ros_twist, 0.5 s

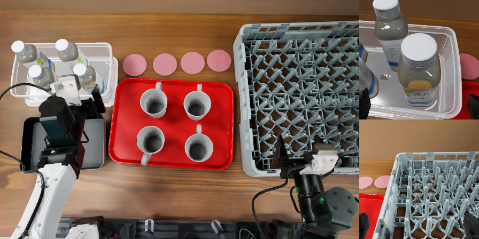R 252 -275 234, 96 1 -27, 1 -100 -1, 88. L 396 304 177, 86 12 -50, 14 -99 0, 89. Camera 145 5 880, 23 2 -97, 2 -100 -2

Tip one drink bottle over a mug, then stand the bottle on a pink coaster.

right_twist: {linear: {x: 0.000, y: 0.000, z: 0.000}, angular: {x: 0.00, y: 0.00, z: 0.00}}
right_gripper: {position: 0.088}
left_twist: {linear: {x: 0.094, y: 0.016, z: -0.078}, angular: {x: 0.00, y: 0.01, z: 0.00}}
left_gripper: {position: 0.090}
